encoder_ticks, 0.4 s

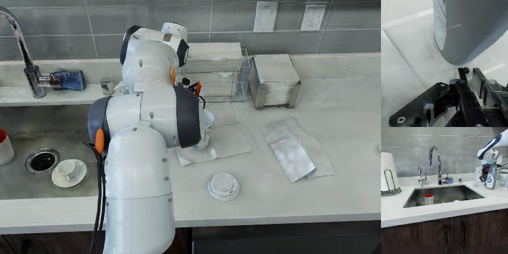R joints -15 48 -8 -68 17 84 12, 590 -156 19, -41 38 -83, 63 78 5, 16. Camera -201 -6 862, 66 -23 -72, -33 -94 0
1876,2590,1957,1272,2243,3008,2182,16

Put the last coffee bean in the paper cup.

1881,2577,1957,1238,2244,3015,2177,17
